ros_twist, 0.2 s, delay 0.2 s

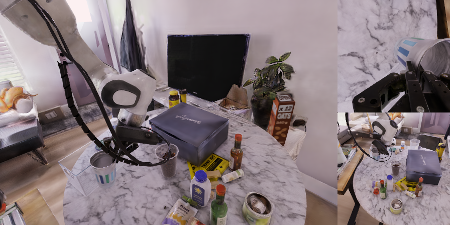R 377 72 147, -42 26 -87, -76 43 49, 9. Camera 160 -411 579, 66 59 -47, 62 -78 -9

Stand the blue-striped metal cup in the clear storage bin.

twist: {linear: {x: -0.005, y: 0.070, z: 0.207}, angular: {x: 0.00, y: -0.01, z: -0.03}}
gripper: {position: 0.009}
